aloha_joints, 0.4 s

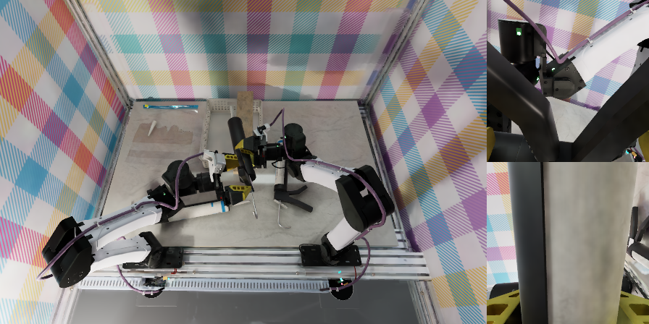R joints 27 91 46 37 -63 86, 283 3 242, 1 100 -7, -5 -7 -100, 49. L joints -47 60 30 31 32 -14, 175 -10 295, 19 -98 2, -96 -18 24, 99. Camera -189 -9 980, 51 0 -86, -1 -100 -1
[-0.821, 1.049, 0.529, 0.548, 0.566, -0.237, 0.99, 0.476, 1.582, 0.800, 0.647, -1.095, 1.496, 0.49]

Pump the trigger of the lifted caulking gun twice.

[-0.812, 1.041, 0.603, 0.488, 0.564, -0.035, 0.96, 0.476, 1.582, 0.800, 0.647, -1.095, 1.496, 0.06]
